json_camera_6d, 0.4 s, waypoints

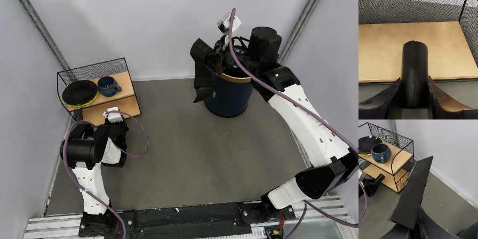R 72 -195 632, -81 -42 40, 58 -68 45, 3. L -297 -5 954, -28 -76 59, 96 -24 16, 27. Camera 858, 0 -55 -84
{"right": {"position": [0.072, -0.195, 0.632], "rotation": [-0.083, -0.603, -0.793, 0.578, -0.677, 0.455], "gripper": 0.003}, "left": {"position": [-0.297, -0.005, 0.954], "rotation": [-0.022, -0.607, -0.794, 0.959, -0.238, 0.156], "gripper": 0.027}}

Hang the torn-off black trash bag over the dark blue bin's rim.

{"right": {"position": [0.071, -0.194, 0.632], "rotation": [-0.084, -0.604, -0.792, 0.578, -0.677, 0.455], "gripper": 0.000}, "left": {"position": [-0.314, -0.032, 0.986], "rotation": [-0.022, -0.615, -0.788, 0.960, -0.233, 0.155], "gripper": 0.000}}
